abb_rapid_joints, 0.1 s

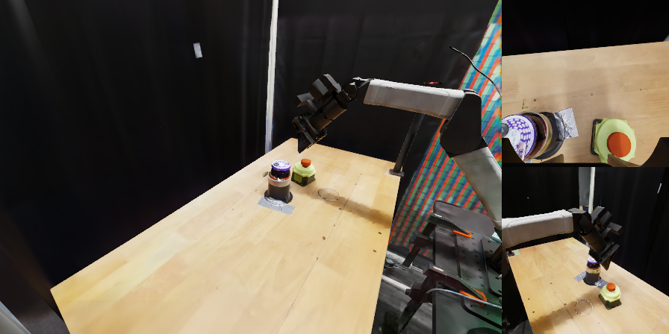R joints 1 133 136 -54 2 2, 563 4 170, 64 -2 -76, -3 -100 0, 51. Camera 274 648 467, 56 -67 -49, -76 -65 1
MoveAbsJ [0.8,132.7,136.3,-53.6,1.6,1.9], vmax, fine, tool0;
g_MoveTo 50.9;

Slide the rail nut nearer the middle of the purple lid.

MoveAbsJ [5.0,125.3,127.8,-51.7,3.9,4.4], vmax, fine, tool0;
g_MoveTo 52.0;
